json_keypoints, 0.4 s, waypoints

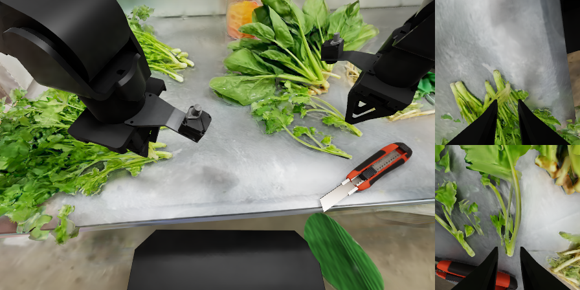R 448 -225 40, 0 0 -100, 79 -61 0, 26. L 368 136 64, 0 0 -100, -95 30 1, 24. Base. Camera 220 24 318, 50 1 -86, 1 -100 0
{"right": {"points": [448.0, -225.3, 160.2, 430.3, -210.8, 40.2, 466.6, -239.0, 40.3]}, "left": {"points": [368.4, 135.4, 183.8, 346.7, 142.4, 63.9, 388.9, 129.0, 63.7]}, "base": [0.0, 0.0, 0.000]}

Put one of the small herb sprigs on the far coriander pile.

{"right": {"points": [448.0, -219.5, 152.4, 430.0, -204.7, 32.4, 467.0, -232.8, 32.4]}, "left": {"points": [368.7, 135.7, 184.3, 346.2, 143.2, 64.4, 389.8, 129.5, 64.1]}, "base": [-0.2, 0.0, 0.000]}
